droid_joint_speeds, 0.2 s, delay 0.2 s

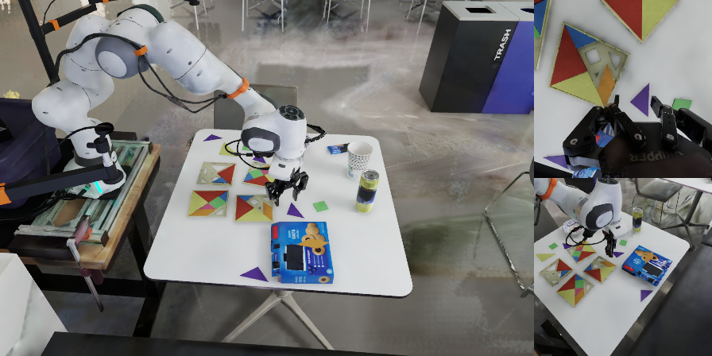R joints -22 37 16 -105 -10 139 61, 636 -70 46, -2 6 -100, 89 46 0, 61. Camera 650 -979 920, -6 76 -65, 100 8 0

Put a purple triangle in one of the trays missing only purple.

[-0.01, 0.02, 0.01, 0.02, 0.01, -0.01, -0.05, 0.31]
